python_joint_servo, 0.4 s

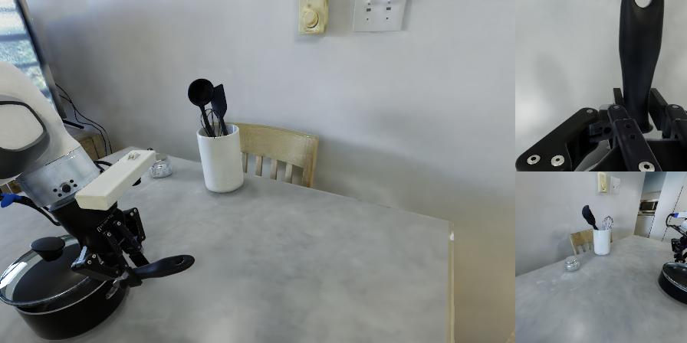R joints -10 8 -2 -147 -51 160 -78, 463 -106 91, 13 -31 -94, -92 -39 0, 29. Camera 287 -469 443, 75 48 -46, 51 -86 -6
arm.servo_j([-0.171, 0.146, -0.030, -2.566, -0.883, 2.792, -1.365])
arm.gripper.move(0.029)

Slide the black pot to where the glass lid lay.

arm.servo_j([-0.165, 0.131, -0.030, -2.577, -0.862, 2.771, -1.334])
arm.gripper.move(0.000)
